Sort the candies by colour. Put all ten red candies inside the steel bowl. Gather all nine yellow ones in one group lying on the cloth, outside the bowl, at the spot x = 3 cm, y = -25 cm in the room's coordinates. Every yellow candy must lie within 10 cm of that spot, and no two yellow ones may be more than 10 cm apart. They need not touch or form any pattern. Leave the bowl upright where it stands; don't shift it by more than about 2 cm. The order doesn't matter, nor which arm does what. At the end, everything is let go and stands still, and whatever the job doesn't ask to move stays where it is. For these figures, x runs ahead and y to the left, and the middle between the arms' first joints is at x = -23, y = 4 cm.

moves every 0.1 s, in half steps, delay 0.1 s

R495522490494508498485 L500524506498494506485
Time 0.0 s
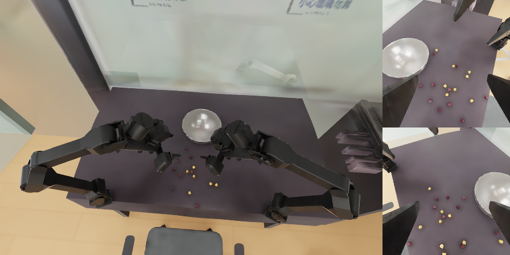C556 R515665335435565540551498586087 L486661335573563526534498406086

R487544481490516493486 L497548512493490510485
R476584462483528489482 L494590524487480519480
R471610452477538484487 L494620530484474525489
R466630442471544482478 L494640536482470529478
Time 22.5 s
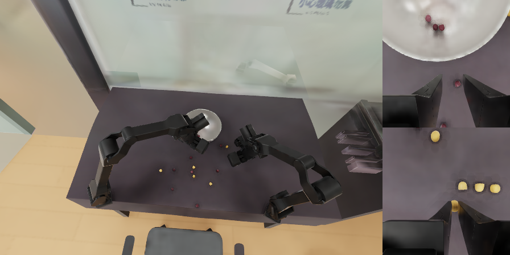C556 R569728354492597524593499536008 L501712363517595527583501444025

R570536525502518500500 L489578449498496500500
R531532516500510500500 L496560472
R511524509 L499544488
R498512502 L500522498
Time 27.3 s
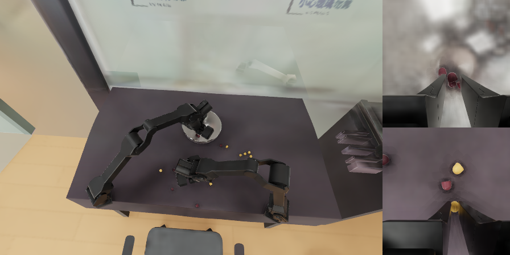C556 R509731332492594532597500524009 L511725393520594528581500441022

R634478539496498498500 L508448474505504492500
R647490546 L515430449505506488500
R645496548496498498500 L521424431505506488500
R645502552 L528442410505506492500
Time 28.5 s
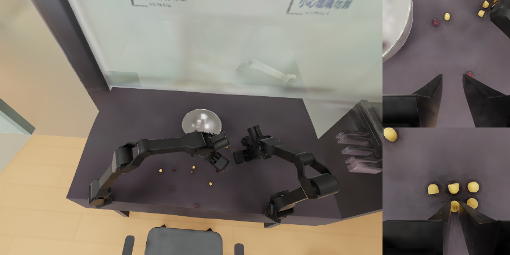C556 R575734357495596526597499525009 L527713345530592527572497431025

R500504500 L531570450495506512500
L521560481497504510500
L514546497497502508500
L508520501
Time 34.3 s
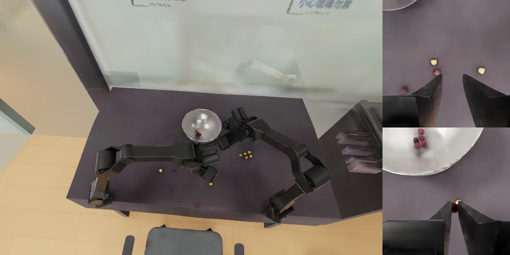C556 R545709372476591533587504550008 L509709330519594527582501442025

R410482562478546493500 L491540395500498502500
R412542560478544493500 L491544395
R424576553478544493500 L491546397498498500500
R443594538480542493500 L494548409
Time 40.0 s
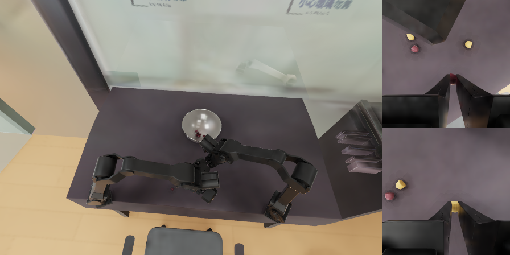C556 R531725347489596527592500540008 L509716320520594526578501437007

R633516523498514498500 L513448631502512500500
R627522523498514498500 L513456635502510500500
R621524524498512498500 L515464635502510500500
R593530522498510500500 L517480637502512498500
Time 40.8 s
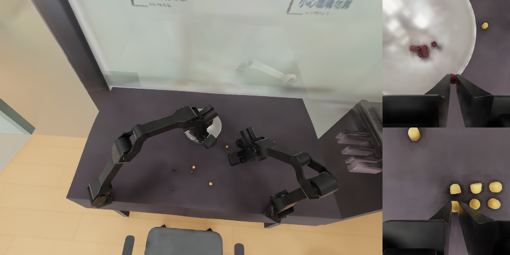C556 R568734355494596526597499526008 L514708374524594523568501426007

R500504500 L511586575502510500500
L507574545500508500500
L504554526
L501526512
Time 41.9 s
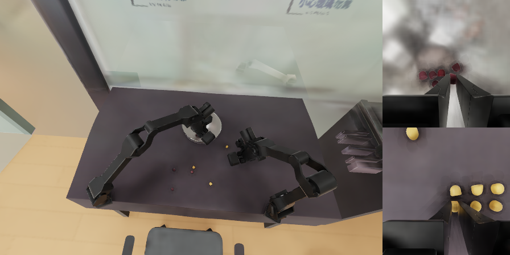C556 R568735356494596526597499526008 L516725388525594522563501422007

R500494498500500500517 L498488494500502500518
R498482496500500500507 L493458482500504502507
R498470496502500500500 L488430469498506504500
R483460509504500502500 L478408436498508506500
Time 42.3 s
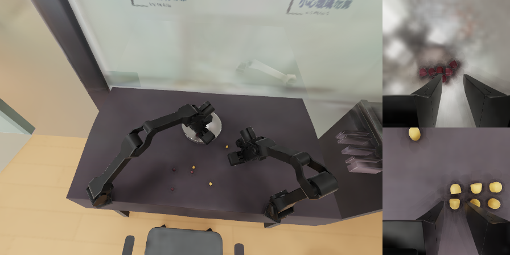C556 R568733355494596526596499527025 L515720385525595521561501421025

R470456522 L470400410496510506500
R460464533504498502500 L462448381496512506500
R457476537504498500500 L455494367495510508500
R455486541504498500500 L457546367495510508500
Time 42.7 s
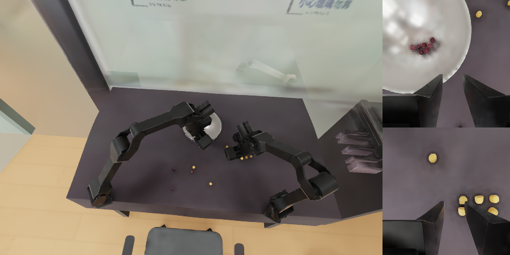C556 R562726360492596528596500528025 L509705366523596516555501416024

R455490543504500502500 L462570373495510508500
R459502541504500502500 L469584396496510506500
R465510538504500500500 L472588410496510506500
R478516527 L486570445498506504500
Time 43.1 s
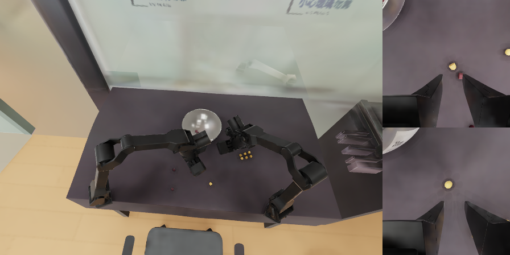C556 R553725368491595531596500528025 L502718342519597512549501413024

R489516515502500500500 L494556470498504504500
R498512506 L501528492
R500506502 L498512498
hold
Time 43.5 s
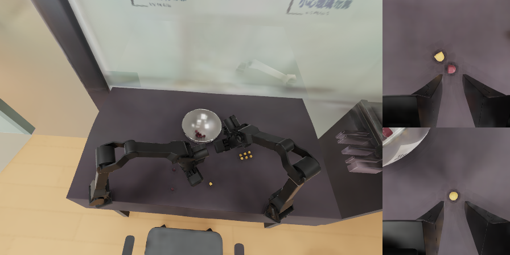C556 R551727371491594532596499529025 L501727336517598510547501412024

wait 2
R502514504 L502512502
R499526508 L506526502
R497532510 L506536504
R497532512 L506536502
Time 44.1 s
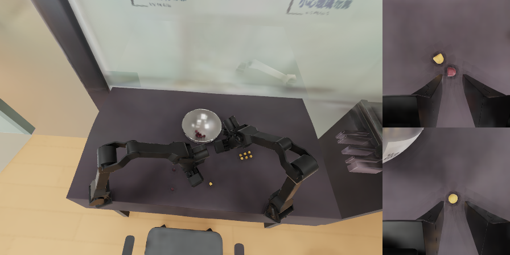C556 R551731372491594532596499528025 L502730337518598510547501412024

R497526508 L504528502
R498516506 L502520502
R498506502500500500484 L500510502500500500484
R498502500500498500484 L500504500500500500484
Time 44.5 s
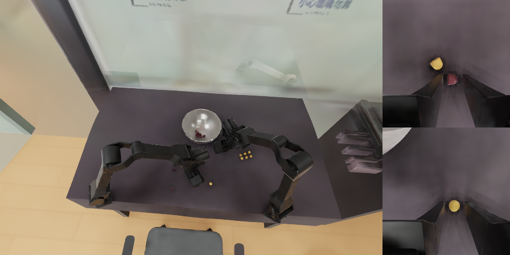C556 R550735373491594532596499528020 L503735337518598510547501412019

R500494498500498502495 L498496500500498500495
R504490496 L498490498
R521472479498502500500 L495462510500494500500
R539458463 L497436522502488498500
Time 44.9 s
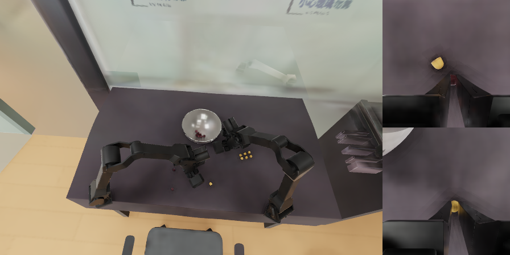C556 R551734372491594532596500529008 L502733337518598511547501412006

R574464443494502498500 L502410552502482496500
R601476429494502498500 L507402577502480496500
R613498427492502497500 L511406597504478496500
R611512433494502498500 L515416601504478496500
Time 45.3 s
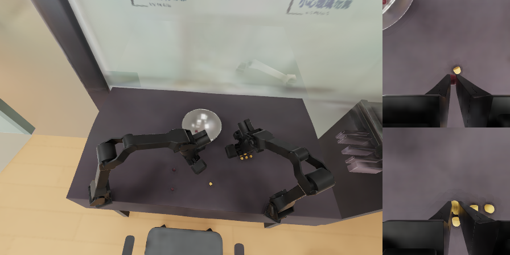C556 R567727361493596529596499527008 L503716349519597514558501418006

R579530457 L518442614504478496500
R552542475498502498500 L520458622502478496500
R522534494 L520508622502478496500
R508524501 L520546614504478496500
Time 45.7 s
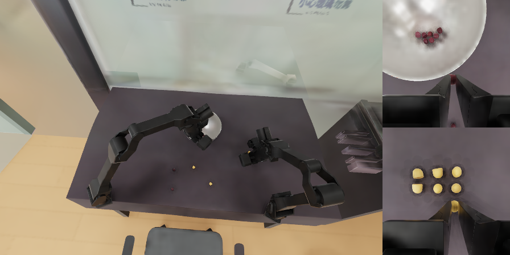C556 R582733353494596527597499526008 L507706372519596520570501428006

R498510502 L516580587502480496500
L514590563502482496500
L507574539502486498500
L504554524500490500500
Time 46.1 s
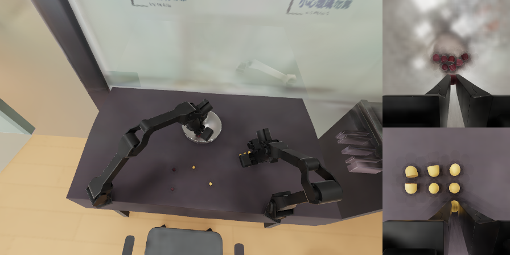C556 R582735354494596527597499526008 L510721388518595524578500438006

L501526510
L500508504
hold
hold
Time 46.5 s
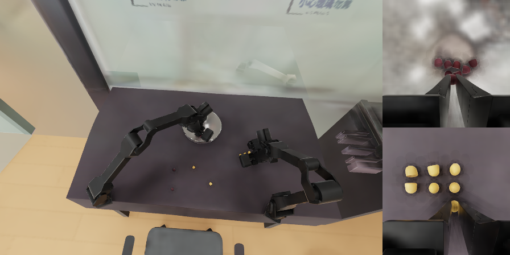C556 R582735353494596526597499526008 L510726389517595524580501440006

hold
hold
R500496498498498502517 L500494498500500500519
R502490498498496500517 L498486496502500500519
R489466491500488500507 L491458483502502500508
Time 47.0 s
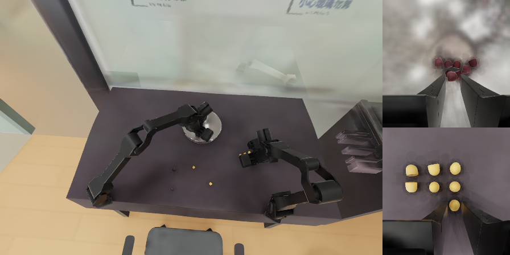C556 R582735353494597525597499526023 L510725389517595525580501440022

R475446484502480500500 L486436471
R435444482504470502500 L472416440500502498500
R403452479504464502500 L460412413500504498500
R383464478502462504500 L449442388
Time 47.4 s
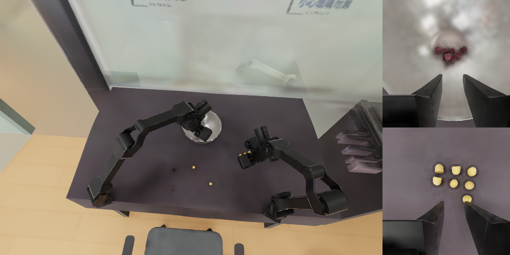C556 R574726350489596525591499542025 L506711381518595525579501439025

R381472482502462504500 L444468376498504500500
R379482484504462502500 L441504370
R379488486504462502500 L443518370500504500500
R379492486502462502500 L443536372
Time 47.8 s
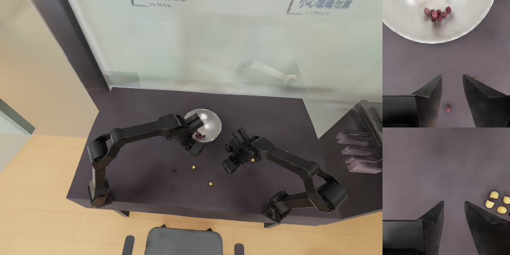C556 R550721346481596522577500564025 L495705356519595524578500437025

R377494488502462502500 L442546376500504500500
R377500488504462502500 L444556378
R376506490504462502500 L446560380500504500500
R388514492502464502500 L453564395
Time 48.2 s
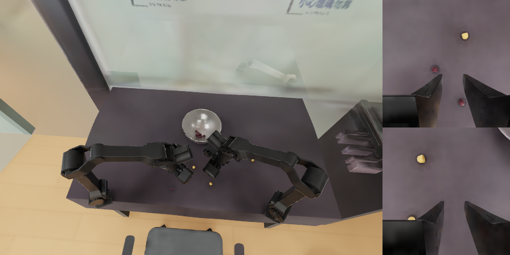C556 R525721343474595518557500582025 L484714331520595525576501435025

R398520495502466502500 L460564405500504500500
R434528500502476502500 L476554438
R462530501502484502500 L488546465
R486518503502492500500 L497524490
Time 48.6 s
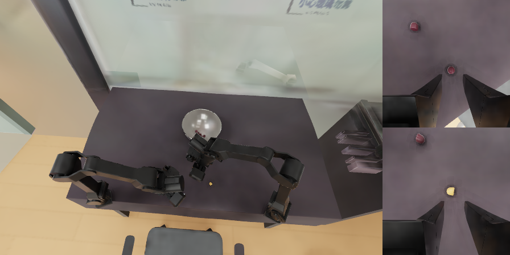C556 R509726343470595513539500592025 L478725315521595525575501433025

R494506502 L498508496
hold
hold
hold
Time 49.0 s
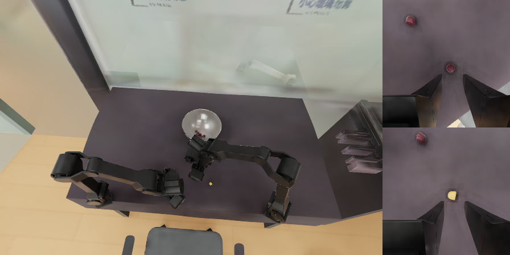C556 R507728343470594513537499593025 L477727314521595525575501433025

hold
R494512502 L504514504
R490524505 L507526509
R490534503 L507534509
R492534503 L507534509
R494526504 L506526506
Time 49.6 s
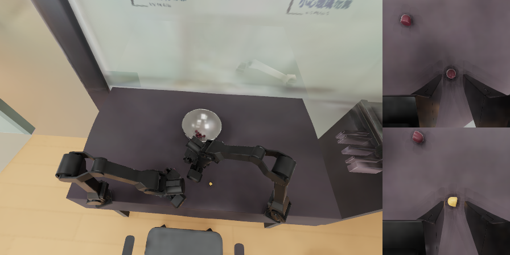C556 R506732343470594513537499593025 L479732315521595525575501434025

R496516502 L504516504
R498508500500500500484 L500508502500502500483
R500504500498500500484 L500504500500500500483
R504496498498504500500 L498496498500500500494
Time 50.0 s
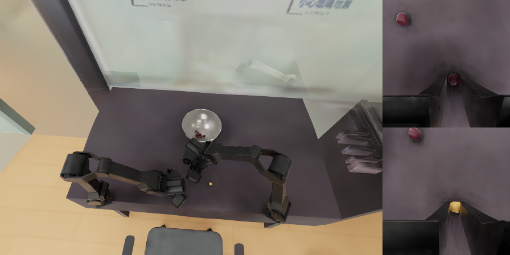C556 R505735344470594513537499593009 L479735316521594525575501434009

R504488498 L496488498498498500505
R534476498498516500500 L503460514500496500500
R562464500498526500500 L512436531500494500500
R606470505496540498500 L530420566500490500500
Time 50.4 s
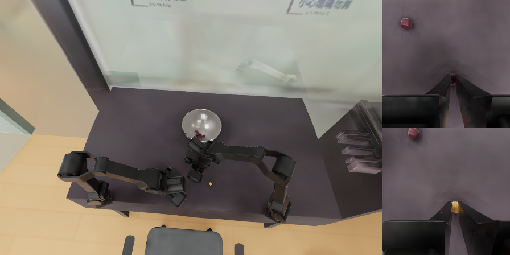C556 R509732343470594514543500590007 L480730318521595525576501435006

R634478509496548496500 L542414593500488500500
R648488510496550496500 L553418612502486498500
R648494512496550498500 L554426614502488498500
R647502514496550498500 L556440620502488500500
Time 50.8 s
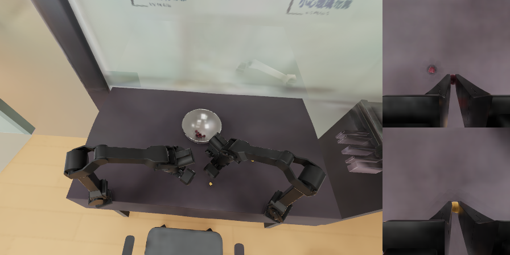C556 R535727346478595521570500572007 L488714336519594527581501442006

R647506514496552498500 L558446622500488500500
R639514515498550496500 L560464624500486500500
R633518517498546498500 L561476628500486498500
R599528517498536498500 L562514624502488500500
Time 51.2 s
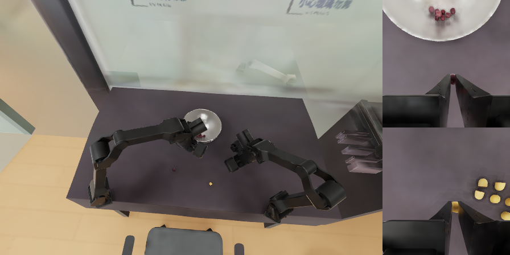C556 R564728349488596525590500543007 L500705361516594529586500450006

R571536515498528498500 L560540618502488500500
R531530510498518500500 L546574593500488500500
R512522507498512500500 L533588568500488498500
R500512502 L521576542500492500500
